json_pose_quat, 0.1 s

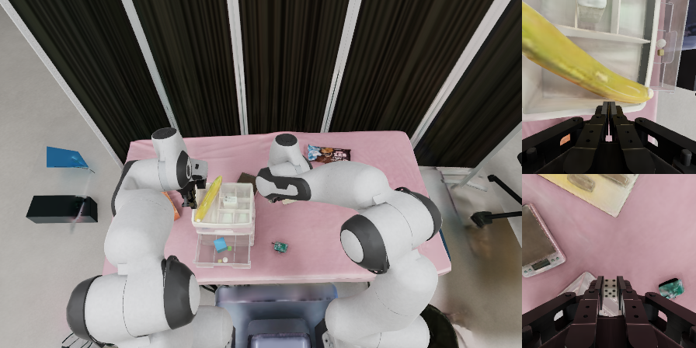R 484 0 145, -9 13 -99, -72 -70 -2, 15. L 409 285 245, -19 -6 -98, -98 -1 19, 2. Camera -99 26 1244, 53 1 -85, -1 -100 -2
{"right": {"position": [0.484, 0.000, 0.145], "rotation": [0.040, -0.918, 0.388, 0.066], "gripper": 0.015}, "left": {"position": [0.409, 0.285, 0.245], "rotation": [0.089, 0.709, -0.698, -0.044], "gripper": 0.002}}

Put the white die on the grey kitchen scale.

{"right": {"position": [0.530, -0.003, 0.135], "rotation": [0.036, -0.920, 0.380, 0.093], "gripper": 0.000}, "left": {"position": [0.404, 0.284, 0.239], "rotation": [0.099, 0.707, -0.698, -0.050], "gripper": 0.000}}
